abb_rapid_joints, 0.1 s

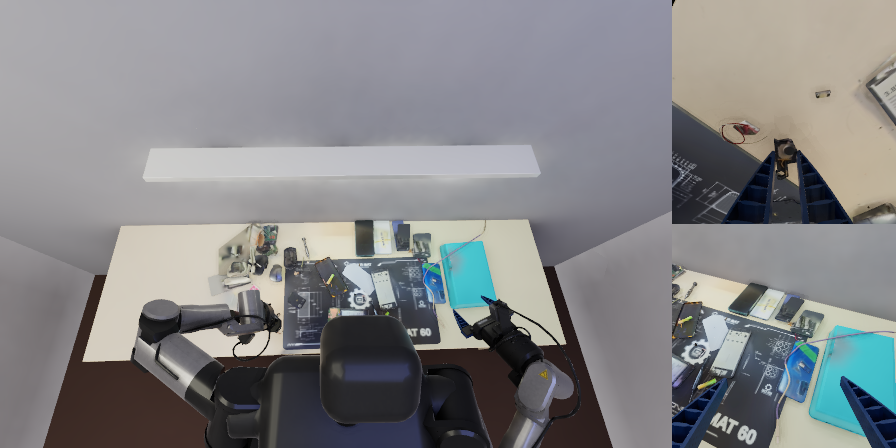R joints 35 -28 -55 -125 83 -73 38, 241 -409 269, 75 32 -58, 39 -92 0, 101. L joints -56 70 -96 -117 -133 -46 54, 248 244 25, 6 -6 -100, 67 74 0, 18. Camera 61 28 1272, 42 -2 -91, -1 -100 2
T_ROB_R: MoveAbsJ [34.8,-27.5,-54.6,-125.4,82.8,-72.5,38.2], vmax, fine, tool0;
T_ROB_R: g_MoveTo 101.0;
T_ROB_L: MoveAbsJ [-55.9,70.0,-96.2,-117.0,-133.5,-46.1,53.5], vmax, fine, tool0;
T_ROB_L: g_MoveTo 17.6;

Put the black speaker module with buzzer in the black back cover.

T_ROB_L: MoveAbsJ [-57.3,71.7,-95.8,-119.5,-132.3,-47.2,53.6], vmax, fine, tool0;
T_ROB_L: g_MoveTo 10.0;
